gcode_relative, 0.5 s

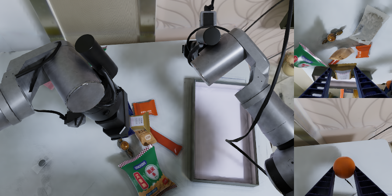R 633 -172 60, 66 -6 -75, -8 -100 1, 39. L 394 56 104, 0 -27 -96, 100 1 0, 49. Camera 155 34 768, 42 -4 -91, -8 -100 0

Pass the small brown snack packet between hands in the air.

T1 G91 G1 X4.1 Y-18.7 Z-31.9 A0.3 B-0.6 C-3.7 S65.0
T2 G91 G1 X-3.0 Y-14.7 Z3.5 A0.1 B-0.1 C-0.6 S45.4
